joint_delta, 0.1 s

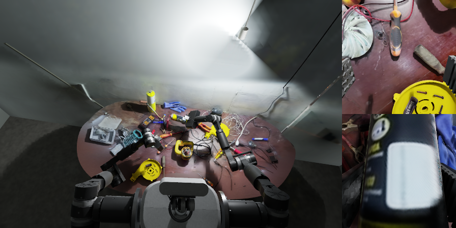R joints -49 89 71 -54 46 62 -72, 719 -62 125, 37 59 -72, 93 -28 25, 52. L joints -115 -88 145 -108 -24 106 -20, 474 141 144, 12 -21 -97, -70 -71 7, 79. Camera -97 49 1439, 55 0 -83, 3 -100 2

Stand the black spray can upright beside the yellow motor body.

R500500499500500500501459 L500500500500500500500501
